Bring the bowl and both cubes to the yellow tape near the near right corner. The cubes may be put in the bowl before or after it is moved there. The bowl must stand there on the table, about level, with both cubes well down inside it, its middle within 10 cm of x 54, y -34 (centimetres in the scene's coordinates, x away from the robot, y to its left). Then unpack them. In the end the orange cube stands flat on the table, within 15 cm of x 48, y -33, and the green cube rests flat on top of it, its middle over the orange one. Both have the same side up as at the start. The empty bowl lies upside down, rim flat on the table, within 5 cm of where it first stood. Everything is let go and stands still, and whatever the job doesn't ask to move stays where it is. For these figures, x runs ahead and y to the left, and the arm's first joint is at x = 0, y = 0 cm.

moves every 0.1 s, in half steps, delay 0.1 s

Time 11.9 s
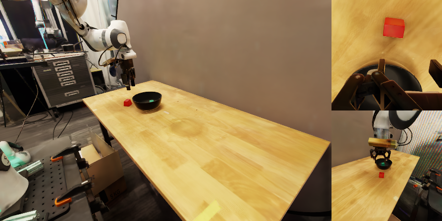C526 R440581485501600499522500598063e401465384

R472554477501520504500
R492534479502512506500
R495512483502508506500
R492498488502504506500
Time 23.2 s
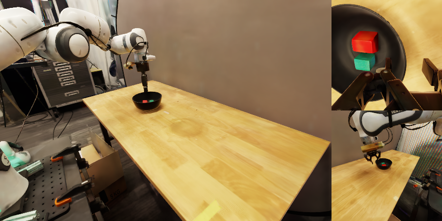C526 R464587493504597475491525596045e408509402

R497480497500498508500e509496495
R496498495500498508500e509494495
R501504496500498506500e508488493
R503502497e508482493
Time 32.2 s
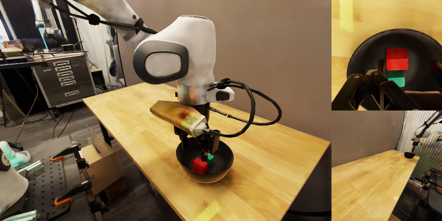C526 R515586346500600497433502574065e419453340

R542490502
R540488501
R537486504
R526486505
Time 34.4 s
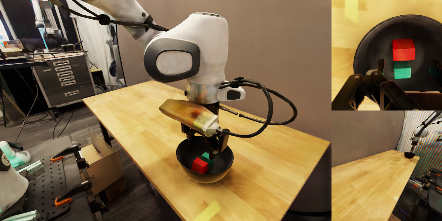C526 R520586347499600499433500574065e422456340

R499590504499494498500
R506612505
R511592503
R517562501
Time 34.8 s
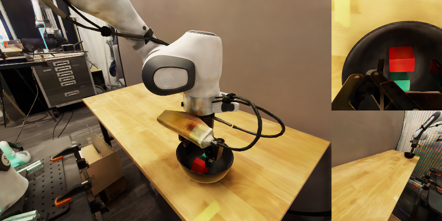C526 R518595347499600499432500573065e425458341

R519532501
R523512501
R524504503
R522506504
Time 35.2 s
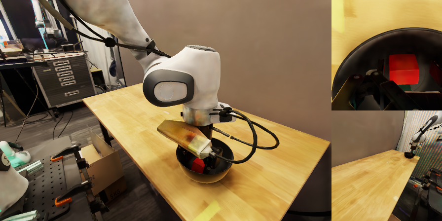C526 R518600347498600498432500573065e428461341

R518508503
R513510502
R508510500500498500460
R504508501500500500460
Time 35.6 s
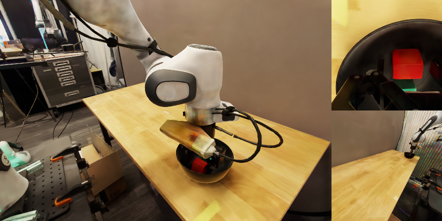C526 R520600347500600499431501572064e428462341

R502504499500500500460
R500500500500500500460
R498498501500500500460
R498496501500500500460
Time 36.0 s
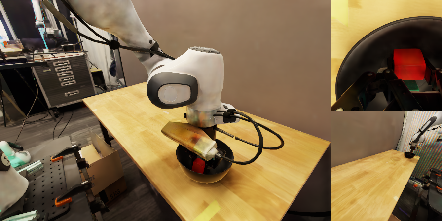C526 R521602347500600499431501572040e429463341

R498468501500500500460
R498440499500500500460
R495390497500494500490
R488348495499488502490
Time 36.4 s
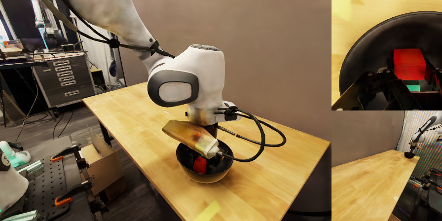C526 R522599348501600499430501572040e428461341

R488340453497472505490
R490350409497460505490
R494398360495450506490
R500446329493448506490
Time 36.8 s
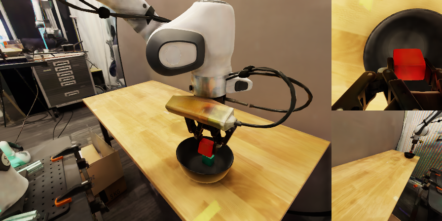C526 R525579343502600501421501561040e421455337

R502506329493446506490
R504546343493444506490
R503590395493446506490
R507620444495450506490
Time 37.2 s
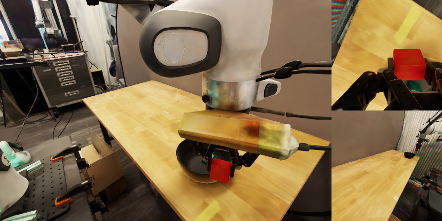C526 R526577318502600501407501538040e421454329

R510620485497466503490
R509608504496480501490
R510578507498490501490
R509554502
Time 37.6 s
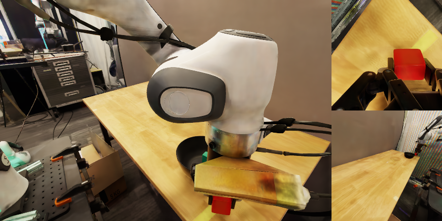C526 R525595313500600500402500522040e429461327

R510532497
R507522496
R505516496
R504512499
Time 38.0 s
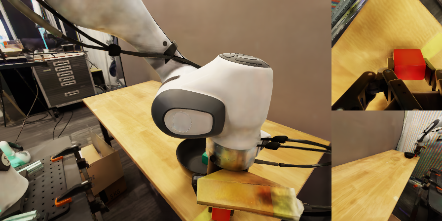C526 R526601313500600500402500520040e433465326

R504508499
R504504499
R504502499
hold
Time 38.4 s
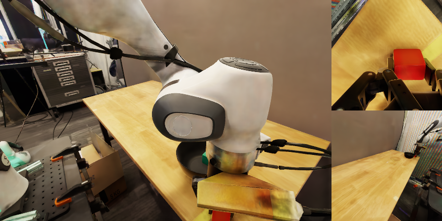C526 R526602313500600500402500520040e433466326

R502500499498500499525
R502500499498500499525
R500500500498500501525
R498500501498500501519
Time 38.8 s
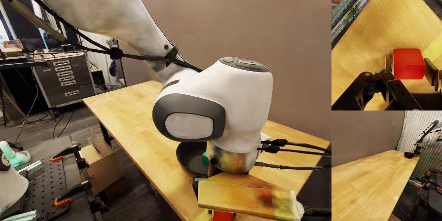C526 R527602313500600500402500520050e434466326

R498472501498500501511
R498442499
R497392505498508501500
R490350509499516502500
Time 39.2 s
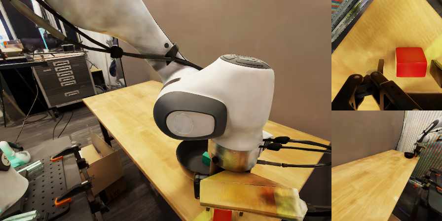C526 R528600313502600500402502520065e432465327

R482346553499534504500
R477360592498550507500
R473408635498560507500
R473454658496564507500
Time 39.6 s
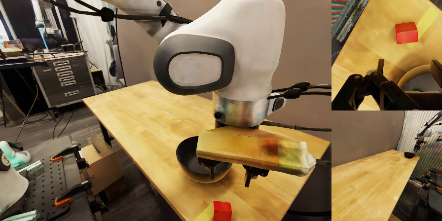C526 R531580322503600501407502536065e426458330

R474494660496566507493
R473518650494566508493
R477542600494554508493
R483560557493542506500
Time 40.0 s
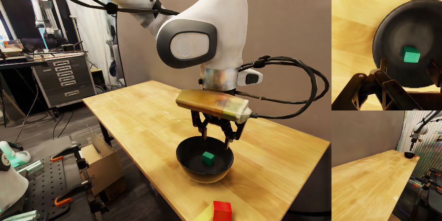C526 R529578349502600502422500563058e423457338

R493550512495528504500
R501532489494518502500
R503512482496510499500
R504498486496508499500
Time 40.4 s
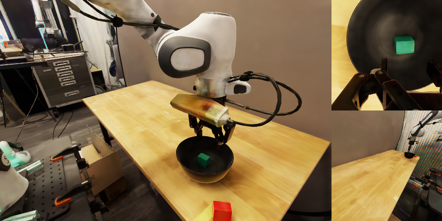C526 R527586354499600500431499572056e426459342

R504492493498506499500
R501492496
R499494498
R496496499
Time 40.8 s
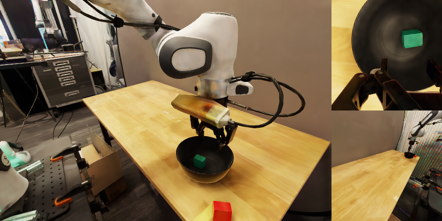C526 R528585353500600500432500574056e426460342

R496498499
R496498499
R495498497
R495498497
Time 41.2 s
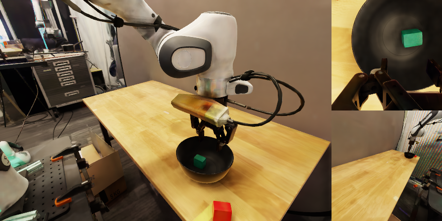C526 R528585353500600499433501574056e426460343

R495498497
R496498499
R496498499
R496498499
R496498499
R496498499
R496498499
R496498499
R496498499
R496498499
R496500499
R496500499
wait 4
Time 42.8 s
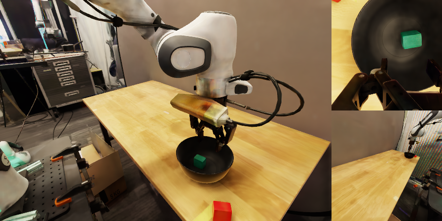C526 R528585353500600499433501574056e425459343

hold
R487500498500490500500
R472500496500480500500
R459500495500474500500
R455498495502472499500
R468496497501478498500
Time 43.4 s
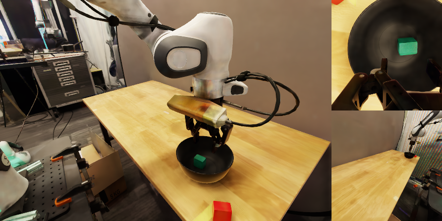C526 R523585352498600498427500568056e424458342

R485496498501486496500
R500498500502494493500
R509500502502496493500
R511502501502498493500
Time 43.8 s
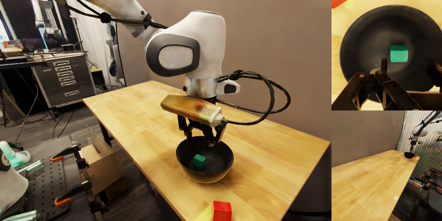C526 R519585352497600498423499563056e421455341

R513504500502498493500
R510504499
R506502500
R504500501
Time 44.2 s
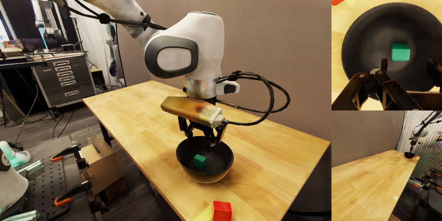C526 R520585352499600499422500563056e421455341

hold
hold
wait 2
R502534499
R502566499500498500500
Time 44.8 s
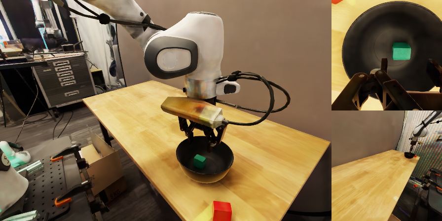C526 R520585352500600499422501562056e422456341

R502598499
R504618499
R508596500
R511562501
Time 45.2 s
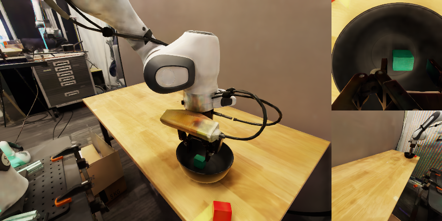C526 R519595352500600498421501561056e425459341

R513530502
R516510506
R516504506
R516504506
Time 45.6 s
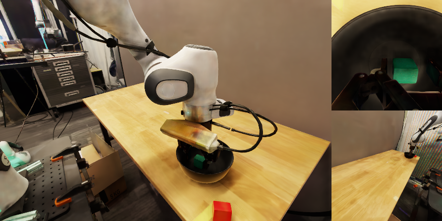C526 R519600351500600498421501561056e428461342

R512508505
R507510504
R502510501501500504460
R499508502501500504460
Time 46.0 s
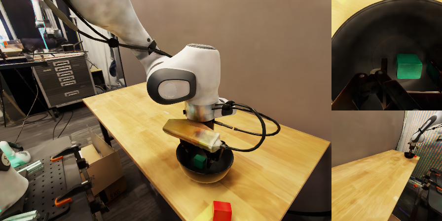C526 R521601352501600499421501562055e429462342

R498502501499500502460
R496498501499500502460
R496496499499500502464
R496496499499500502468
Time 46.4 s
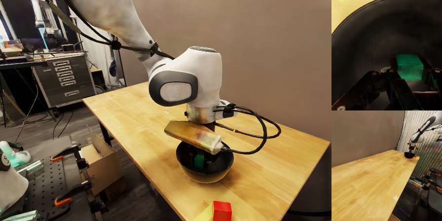C526 R521602352500600499421501562033e430463342

R496468499500500500468
R498442499500500500468
R497396497500494500490
R494356495499488498490
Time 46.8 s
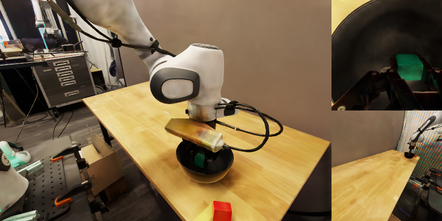C526 R522599352499600499421500561033e428462342

R496346457498476499490
R495352420498468499490
R498398371496462499490
R503444339496460499490
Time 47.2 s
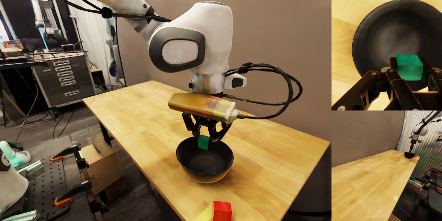C526 R524579349500600501414499552033e421455338

R507486325496460499490
R510508326496458499490
R510538362496462499490
R513564396496464501490
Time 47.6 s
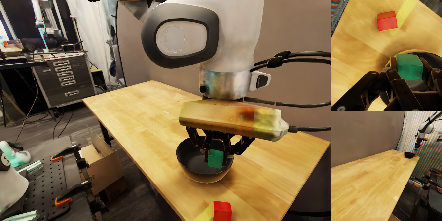C526 R524574323500600501406500534033e420453331

R515580444496474499490
R518584476497484497490
R519574494496492495490
R519558501498496494490
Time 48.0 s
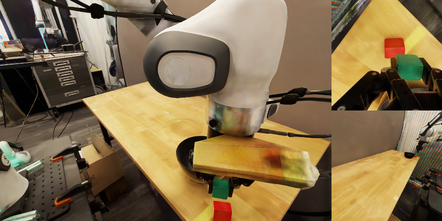C526 R524584313498600500402498522033e424457327

R518540499498498494490
R518528497498498494490
R516520497500500494490
R516516497500500492490
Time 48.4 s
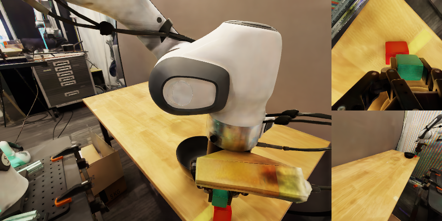C526 R524591313497600499402497520033e428460327

R514512498500500492490
R514508498500500494490
R512506499500500494490
R512504499500500494490
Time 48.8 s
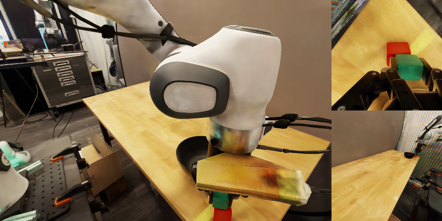C526 R525592313498600499402498520033e429461327

R510504497
R504504499
hold
hold
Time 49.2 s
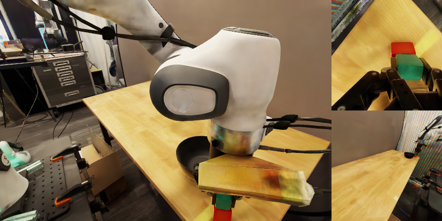C526 R526592313500600499402500520033e429461327

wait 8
R499502498
R501506498
R501508498
R501512498
R504510499
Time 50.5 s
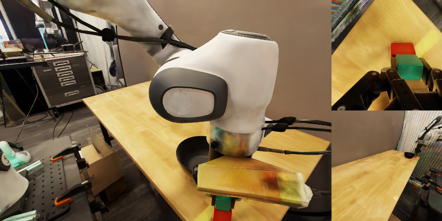C526 R526593313500600499402500520033e429461327

R504510499
R504508499
R504506499
R504506499
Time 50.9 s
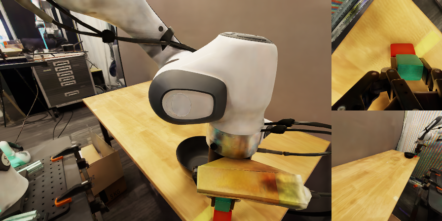C526 R526594313500600499402500520033e429462327

R504506499
R504504499
R504504499
R504502501
R504500501
R504500501
R504500501
R504500501
R504500499
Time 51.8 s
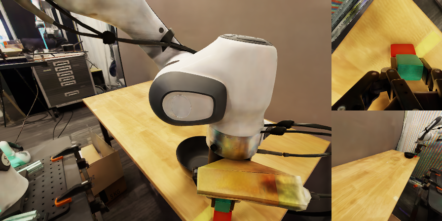C526 R526594313500600499402500520033e430462327

hold
hold
hold
hold
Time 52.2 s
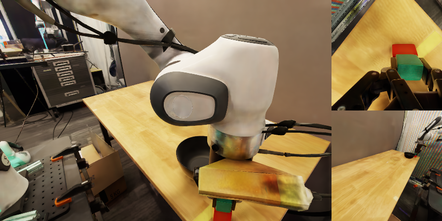C526 R527594313500600499402501520033e430462327

hold
R498500501500500500524
R498500501500500500524
R498500501500500500524
R498500501500500500518
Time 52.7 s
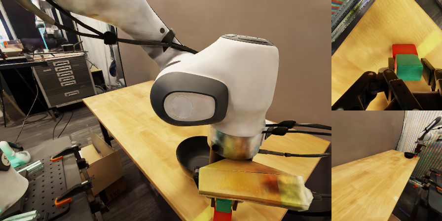C526 R527595313500600499402501520043e430462327

R498472501500500500510
R500446500
R491404513499502498500
R480368525500504500500
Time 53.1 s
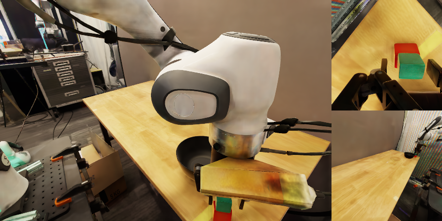C526 R528593313502600499402502520057e429461327

R453378566497510497500
R429404606495518491500
R404444636493522490495
R391474648490524486495
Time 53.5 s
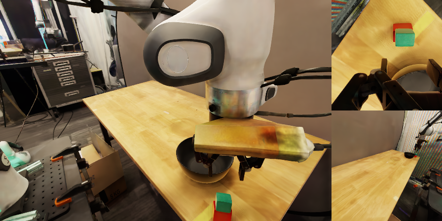C526 R527578322505600500403505525057e421454330

R390488645489524484493
R392492638491524482500
R397496626491524482495
R403502618490526480500
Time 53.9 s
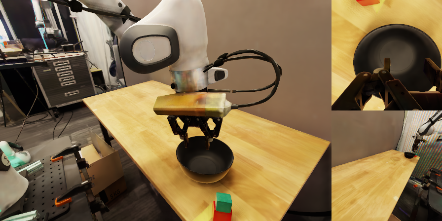C526 R515577346511599495407512535049e411448337

R424520583492522481500
R444538550494520485500
R464530513497514488500
R481516493496508493500
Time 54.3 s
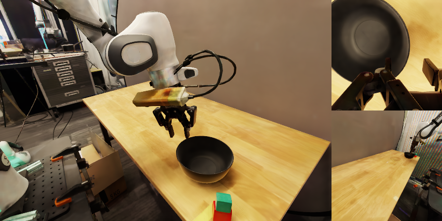C526 R505581362517598490412520543047e407446341

R492504488498506494500
R497498490498504494500
R496498495
R493498496
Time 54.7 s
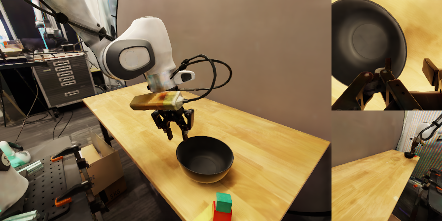C526 R505583361519598490413521545047e407446341

R491498498
R491498498
R494494500
R498494499
